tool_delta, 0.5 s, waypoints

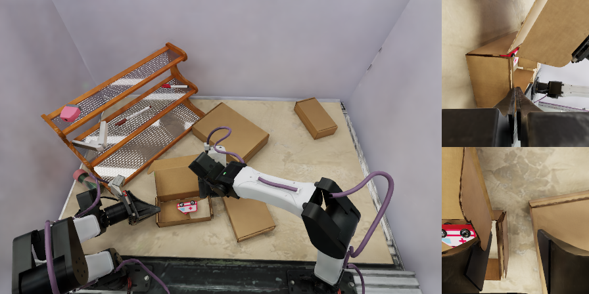R -19 784 361, -13 85 51, 99 7 15, 59. L -213 798 297, 80 29 53, 31 -95 4, 0. Camera 856, 0 83 56, 100 0 0

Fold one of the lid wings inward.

R527492483507509503501 L504490500507503502500
